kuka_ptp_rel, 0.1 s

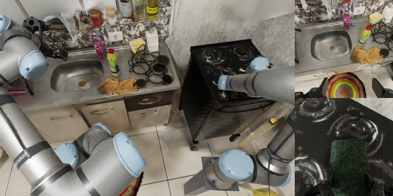R joints -96 -110 -122 -10 75 26, 576 -621 260, 42 -31 -85, -59 -81 0, 66. L joints -44 -53 -109 -87 71 41, 368 421 611, 47 2 -88, 1 -100 -1, 88. Camera -176 -10 1159, 54 3 -84, 4 -100 -2

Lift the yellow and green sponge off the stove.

R: PTP_REL {A1 1.40, A2 -0.05, A3 0.75, A4 -0.85, A5 1.33, A6 -2.51}
R: GRIP(26.0)
